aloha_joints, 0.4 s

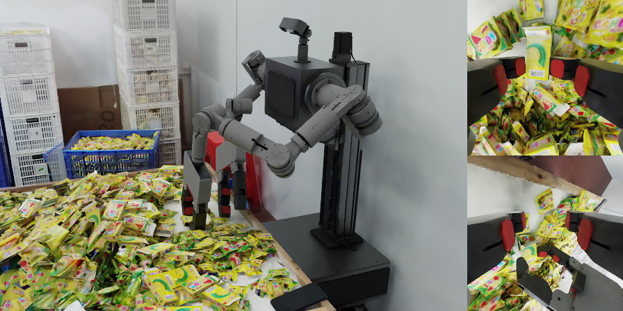R joints 144 -94 -144 -101 -132 -87 70, 344 131 59, 19 63 -76, -21 78 59, 106. L joints -142 -91 141 -74 -48 95 124, 502 135 27, 2 -26 -96, 1 96 -26, 29. Camera 903 1675 883, -32 -88 -34, -94 34 0
[-2.470, -1.581, 2.461, -1.291, -0.838, 1.650, 2.167, 0.27, 2.512, -1.639, -2.510, -1.771, -2.298, -1.527, 1.219, 1.00]

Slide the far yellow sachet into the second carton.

[-2.467, -1.579, 2.465, -1.295, -0.834, 1.651, 2.162, 0.18, 2.509, -1.639, -2.507, -1.768, -2.295, -1.539, 1.223, 1.00]
